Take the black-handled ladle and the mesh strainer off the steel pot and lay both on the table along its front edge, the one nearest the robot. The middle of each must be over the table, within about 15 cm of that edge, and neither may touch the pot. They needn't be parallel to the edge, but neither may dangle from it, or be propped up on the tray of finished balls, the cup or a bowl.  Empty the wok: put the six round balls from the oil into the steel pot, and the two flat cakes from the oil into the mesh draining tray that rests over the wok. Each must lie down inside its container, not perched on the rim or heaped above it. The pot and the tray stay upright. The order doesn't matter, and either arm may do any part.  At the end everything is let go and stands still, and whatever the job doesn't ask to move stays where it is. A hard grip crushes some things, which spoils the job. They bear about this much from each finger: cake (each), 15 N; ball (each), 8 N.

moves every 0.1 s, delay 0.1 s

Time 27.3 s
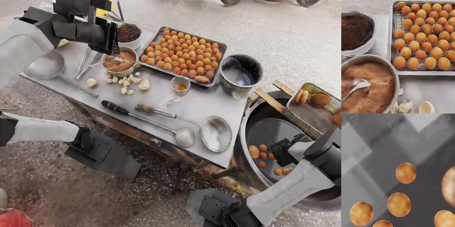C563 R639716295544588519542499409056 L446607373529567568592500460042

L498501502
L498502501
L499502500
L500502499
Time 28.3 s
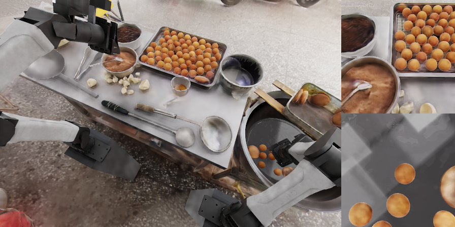C563 R639716295544588519542499409056 L446607373529567569592501460042

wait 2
R502505502
R504511502
R509522504
R511531504
R511533503
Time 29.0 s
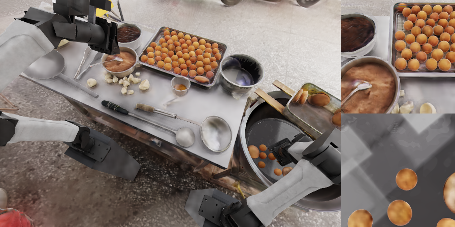C563 R642720297545587520542499409056 L446608373529567569592501460042

R511531502
R510524502
R509519503
R506515502
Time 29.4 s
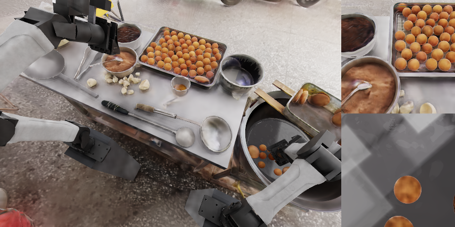C563 R646729299545587519541499409056 L446608373529567569592501460042

R503513500
R500512498
R497512497499498503500
R495509496499498503500
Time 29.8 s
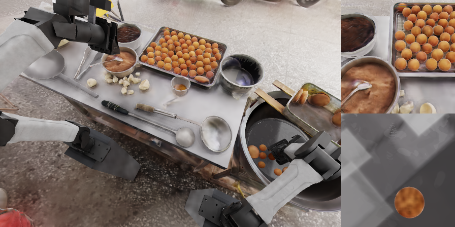C563 R649732300547586520540499409056 L446608373529567569592501460042

R494507496499498503500
R494506495498498503500
R494505496499498503500
R494505496499499503500
R494505496499499503500
R494505496498499503500
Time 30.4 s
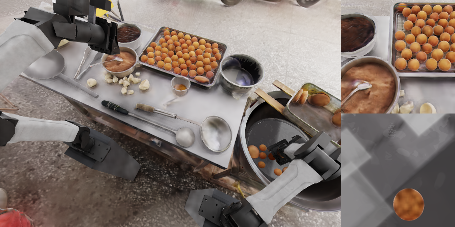C563 R649733300546586520541499409056 L446608373529567569592501460042

R494504496
R496503498
hold
hold
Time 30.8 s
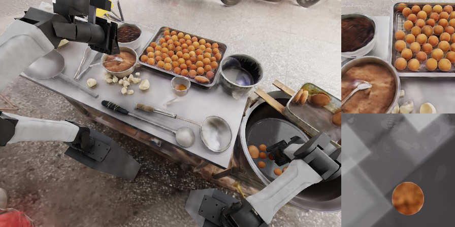C563 R648734299544588519541499409056 L446608373529567569592501460042

hold
R501499501501500499478
R501499501501500499478
R501499501501500499490
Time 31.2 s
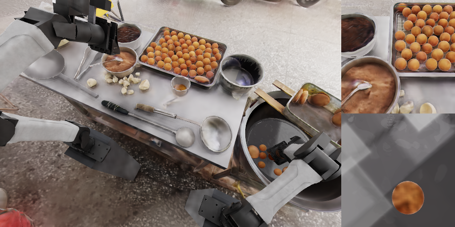C563 R648734299544588519541499409040 L446608373529567569592501460042

hold
R502499501
hold
hold
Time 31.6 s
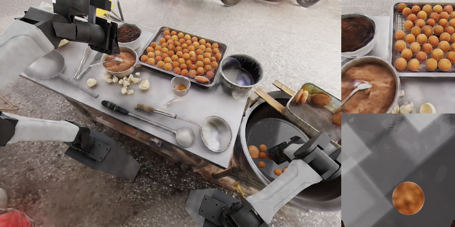C563 R648734299544588519541499409036 L446608373529567569592501460042

hold
hold
hold
R499500499
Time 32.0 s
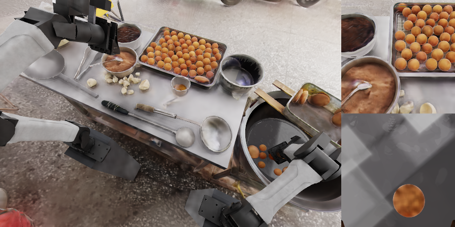C563 R648734300545587520541499409036 L446608373529567569592501460042

hold
hold
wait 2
R501489501
R502479502500500499500
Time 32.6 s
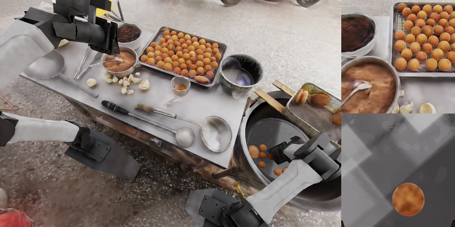C563 R648734299544587520541499409036 L446608373529567569592501460042

R499463501
R497447500
R495432502
R495424506503500496500
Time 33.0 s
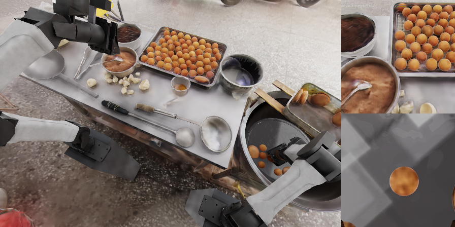C563 R643729296542589518541499409036 L446608373529567569592501460042

R488422506503499496500
R480424504502499498500
R470423505502496498500
R464420507502494498500
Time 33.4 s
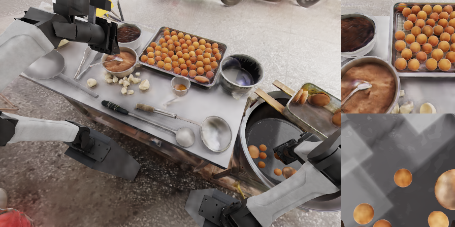C563 R639706295544587520543499410036 L446608373529567569592501460042

R461417510504491497500
R461416514505489496500
R460417518506486495500
R457421520506483496500
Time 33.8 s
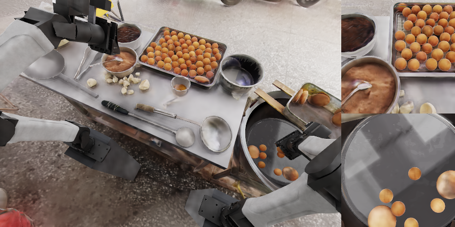C563 R628681298546584528551501414036 L446608373529567569592501460042

R454425524506480496500
R452429526505478496500
R451434531505477496500
R451436536505476496500
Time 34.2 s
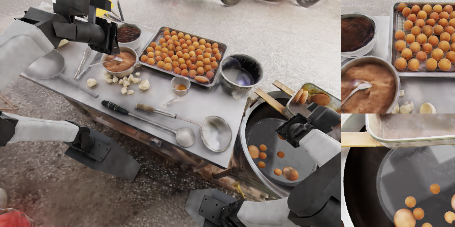C563 R616657308545577545567504426036 L446608373529567569592501460042

R456436546506477495500
R460435553508477493500
R462440561508478493500
R464446564508478493500
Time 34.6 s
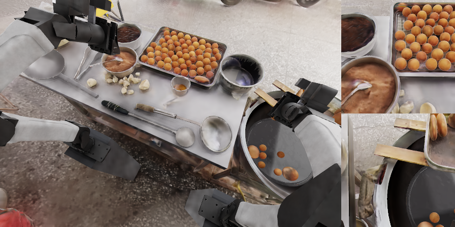C563 R603639323536571561583504445036 L446608373529567569592501460042

R468459570507480494500
R470474574505481494500
R474491573503484496500
R477498574502486496500
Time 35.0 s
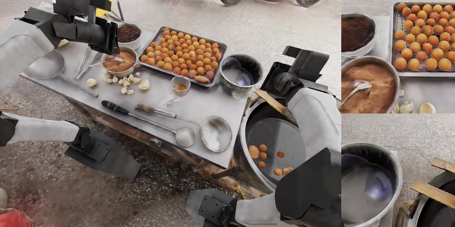C563 R594626348527562574593502465036 L446608373529567569592501460042

R482505573502490497500
R486509574503492497500
R489522570502495498500
R491533567501497498500
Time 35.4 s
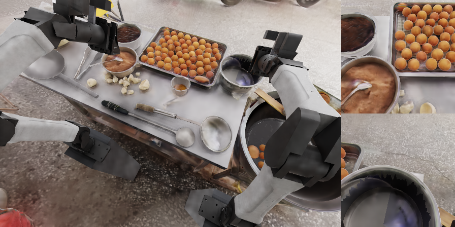C563 R589630373520559578597501475036 L446608373529567569592501460042

R495541556
R497543547
R499536534
R501527527
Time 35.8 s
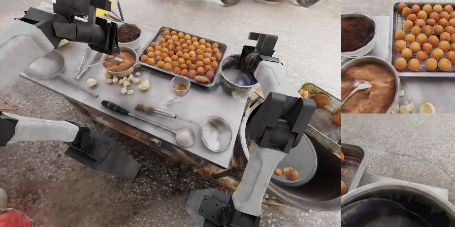C563 R587647390516560578598500479036 L446608373529567569592501460042

R501517520502502499500
R500510518503501498500
R499504516504501498500
R498502514504501498500
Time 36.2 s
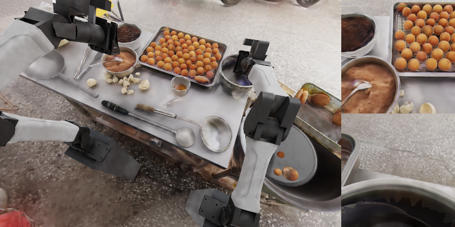C563 R588657395517562577598500479036 L446608373529567569592501460042

R498499512504501499500
R497495510504501499500
R497492509503501499500
R497492508503501499500
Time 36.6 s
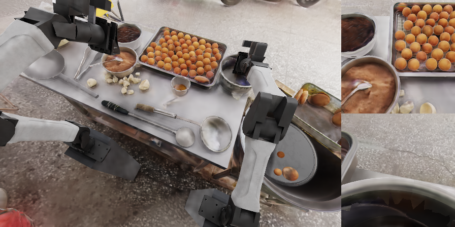C563 R589659396517561577598500479036 L446608373529567569592501460042

R497492508503501499500
R496494506
R496495506
R497497504
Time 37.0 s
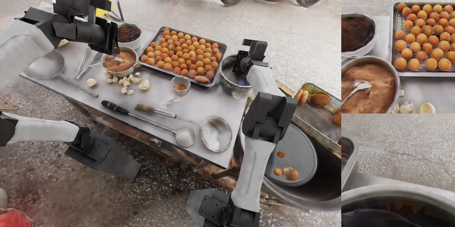C563 R588658397517560578598500479036 L446608373529567569592501460042

R499499502
hold
R503501499
R502502499
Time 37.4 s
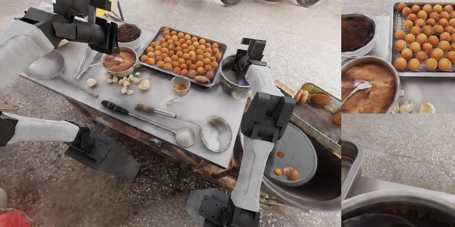C563 R587657398518558579598500478036 L446608373529567569592501460042

R502501499
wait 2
R500501500500500500509
R500501500500500500509
R500501500500500500506
hold
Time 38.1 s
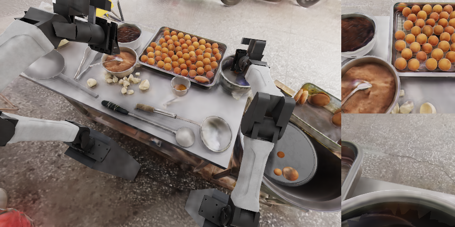C563 R587657398518558579598500478045 L446608373529567569592501460042

R499502499
hold
R500490497
R500479495500500500500
